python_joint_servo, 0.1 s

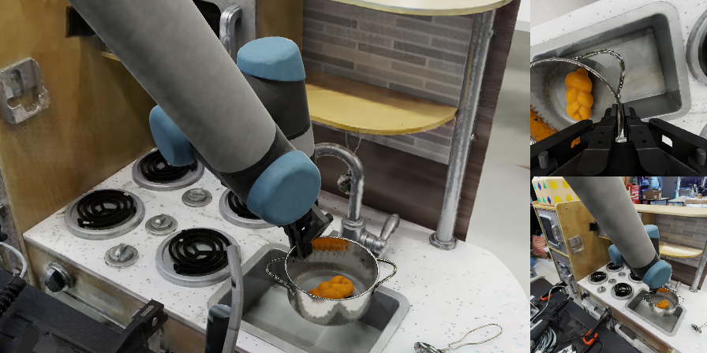R joints -202 -43 102 -156 -95 172, 635 -139 89, 8 -13 -99, 26 96 -11, 6. Camera 13 -504 693, 68 47 -56, 57 -82 0
arm.servo_j([-3.529, -0.756, 1.788, -2.731, -1.664, 3.002])
arm.gripper.move(0.006)

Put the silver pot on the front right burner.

arm.servo_j([-3.531, -0.762, 1.789, -2.730, -1.663, 3.001])
arm.gripper.move(0.000)
